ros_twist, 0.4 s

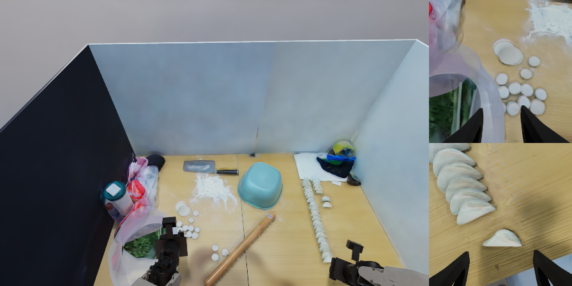R 338 -393 44, 25 -10 -96, -40 -92 0, 62. L 450 211 125, 76 7 -64, 8 -100 0, 35. Base. Camera 157 61 927, 68 0 -73, 0 -100 0

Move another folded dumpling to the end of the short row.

right_twist: {linear: {x: -0.015, y: 0.005, z: -0.012}, angular: {x: 0.00, y: 0.01, z: -0.01}}
right_gripper: {position: 0.063}
left_twist: {linear: {x: 0.000, y: 0.000, z: 0.000}, angular: {x: 0.00, y: 0.00, z: 0.00}}
left_gripper: {position: 0.036}
cmd_vel: {linear: {x: 0.000, y: 0.000}, angular: {z: 0.000}}
